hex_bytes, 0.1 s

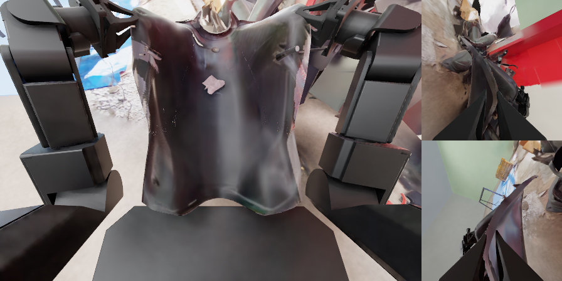R 200 186 427, -73 8 68, 30 93 21, 14. L -165 187 407, 65 24 72, 46 -88 -13, 17. Base. Camera 751, 0 86 50, 100 0 0

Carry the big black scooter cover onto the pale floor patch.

800800800800800800FFF800800800800800800FFF7E47F0820
